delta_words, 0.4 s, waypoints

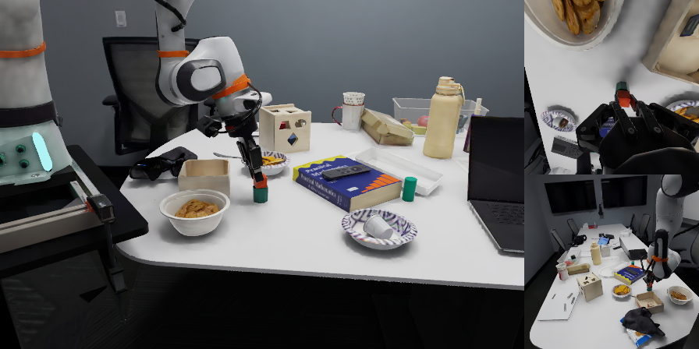R -14 379 917, 27 96 -6, -29 15 94, 31. Camera 449, 0 38 93, 100 0 0

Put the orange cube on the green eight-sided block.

R right 2 near 3 ccw 1 close 31
